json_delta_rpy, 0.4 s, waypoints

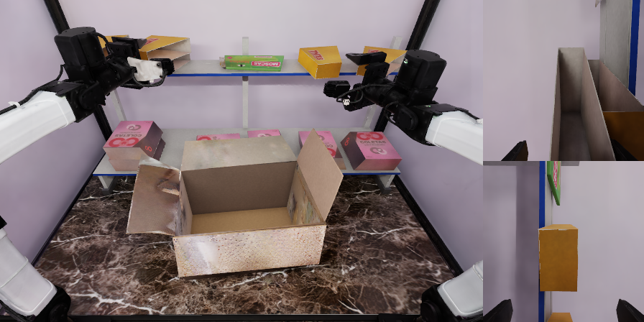R 478 -271 395, 91 41 0, 0 0 100, 87. L 502 251 438, 95 -30 1, 1 0 -100, 63. Camera -173 0 653, 76 1 -65, 0 -100 -1

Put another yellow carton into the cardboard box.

{"right": {"position": {"x": 0.0, "y": 0.0, "z": 0.4}, "rotation": {"roll": 0.0, "pitch": -0.4, "yaw": 0.0}}, "left": {"position": {"x": 4.8, "y": -4.1, "z": -1.0}, "rotation": {"roll": 0.0, "pitch": 0.3, "yaw": -0.4}, "grip": 0.49}}
